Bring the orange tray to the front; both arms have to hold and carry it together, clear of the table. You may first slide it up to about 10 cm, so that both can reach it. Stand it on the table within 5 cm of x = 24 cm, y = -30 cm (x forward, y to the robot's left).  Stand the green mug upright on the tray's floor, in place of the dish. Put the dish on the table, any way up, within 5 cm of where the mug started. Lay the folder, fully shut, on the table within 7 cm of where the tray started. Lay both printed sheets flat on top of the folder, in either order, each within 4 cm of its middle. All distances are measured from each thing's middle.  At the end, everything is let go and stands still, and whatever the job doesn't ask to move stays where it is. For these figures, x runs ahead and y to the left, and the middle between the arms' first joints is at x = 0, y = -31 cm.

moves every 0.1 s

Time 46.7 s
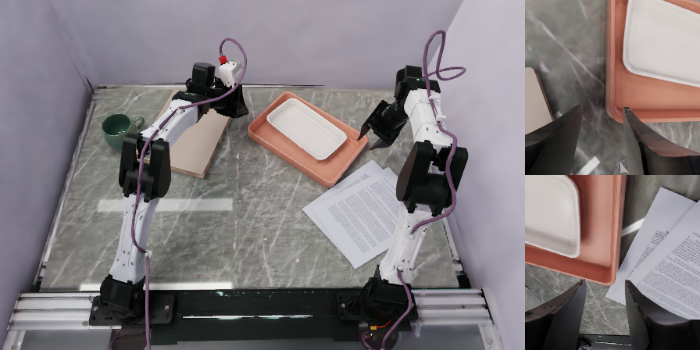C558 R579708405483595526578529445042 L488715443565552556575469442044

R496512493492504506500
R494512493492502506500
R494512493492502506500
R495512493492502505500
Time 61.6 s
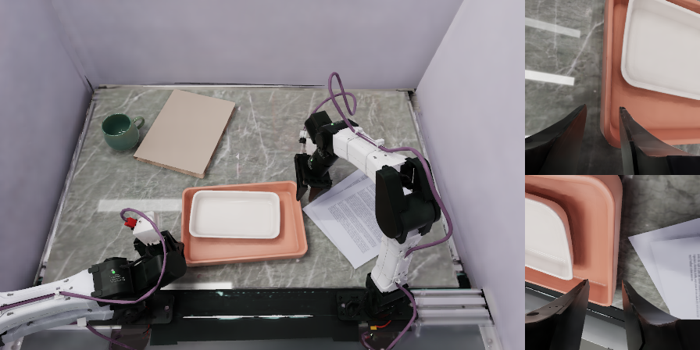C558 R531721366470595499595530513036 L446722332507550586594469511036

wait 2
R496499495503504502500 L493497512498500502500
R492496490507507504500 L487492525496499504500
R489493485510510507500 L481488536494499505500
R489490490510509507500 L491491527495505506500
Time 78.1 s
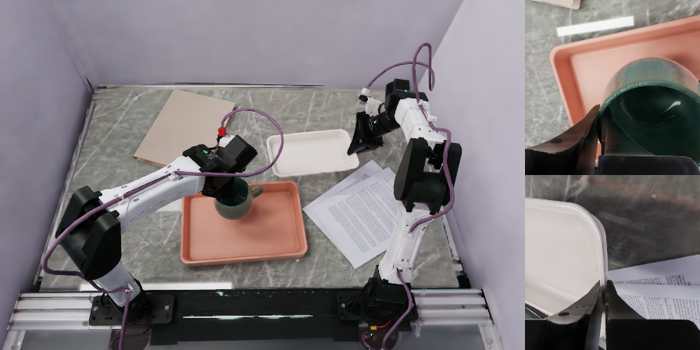C558 R567715402451584523587546516006 L473708363489585552598518490007

L508536478499497505494
L499547485499496506494
L494544492500496505494
L494533498501496504494
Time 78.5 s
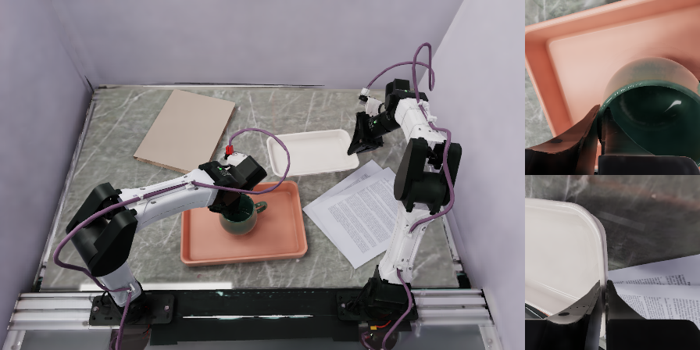C558 R567715402451584523587546516006 L475720358486586548597521490007

L497517500503497502494
L497508501503498502494
L495505499502499503494
L492505496501499504494
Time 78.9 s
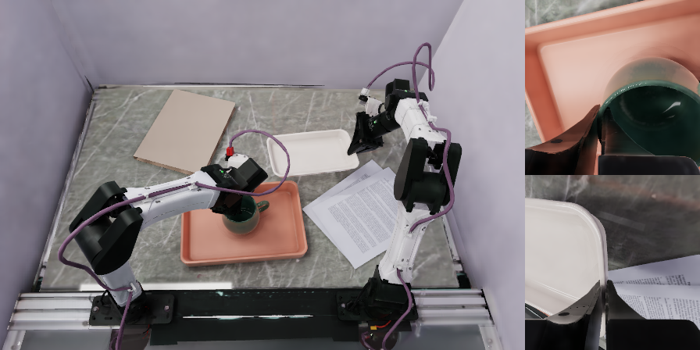C558 R567715402451584523587546516006 L476722359487586550598519492007

L491505495500499505530
L490505495500499505530
L490505495500500505526
L490505494499500505500
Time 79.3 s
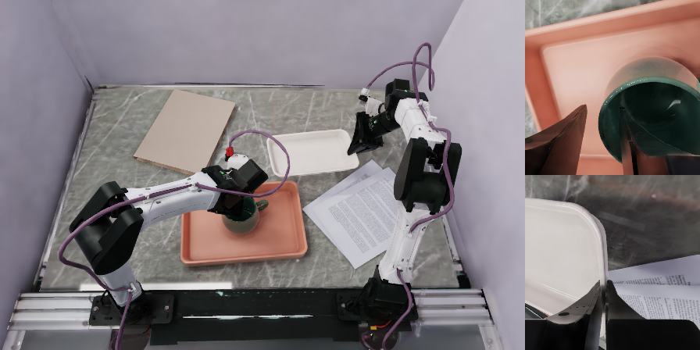C558 R567715402451584523587546516006 L475722359485584552598521494035

L492504494498500504500
L496501496
L497501496
L499491495
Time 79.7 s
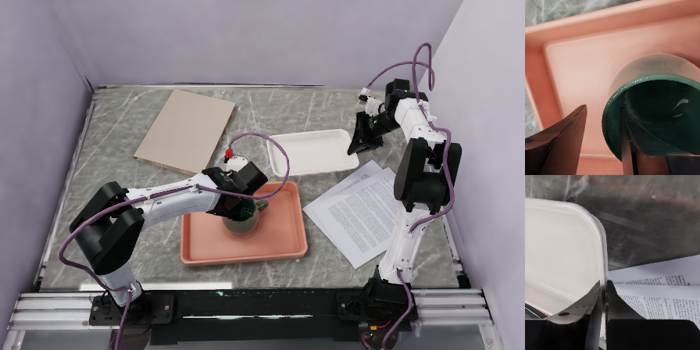C558 R567715402451584524587546516006 L474723359484584551597523494035

L501484495
L504477495
L506473498
L506474499
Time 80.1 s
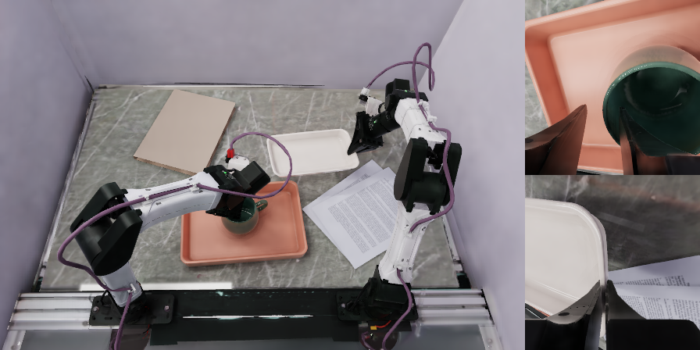C558 R567715403451584524587546516006 L475719357482585550597525493035

L505476500
L504478500
L505478501501500497500
L505478502502500497500
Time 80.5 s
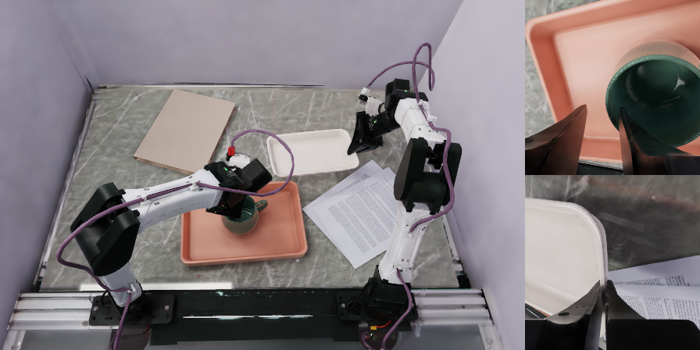C558 R567715403451584524587546516006 L475716356481585549596526493035

L506478502502500497500
L506480502502500497500
L506483502502500497500
L505486502502500497500
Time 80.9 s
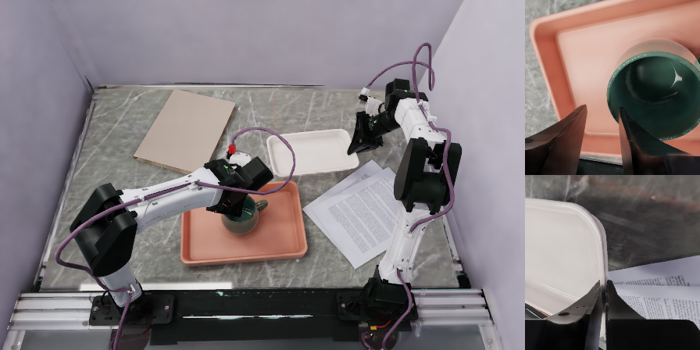C558 R567715403451584524587546516006 L475714356481585549596526492035

L505487503502500497500
L505487504502500496500
L505487504502500496500
L505488504502500496500
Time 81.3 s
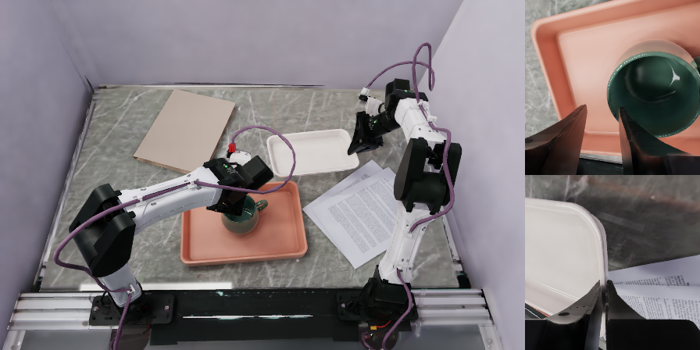C558 R567716403451584524587546516006 L476712356482585550597525493035

L503492502
L501497501
hold
L500502499
L500502500
hold
hold
L501502499
L501502499
L501502499
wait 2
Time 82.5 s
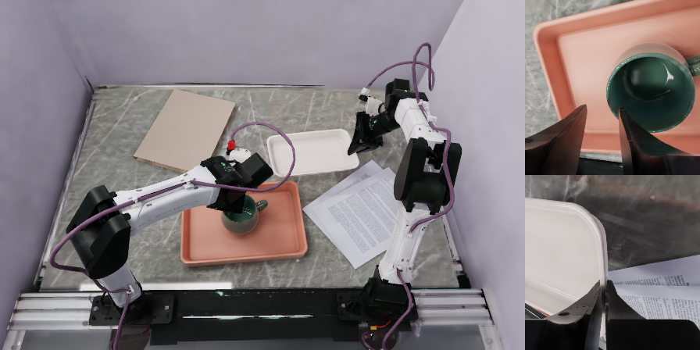C558 R567716403451584524587546516006 L477711356484585551597523493035

L492496511501502498500
L483491522502504495500
L481489525503505494500
L476491530504506493500
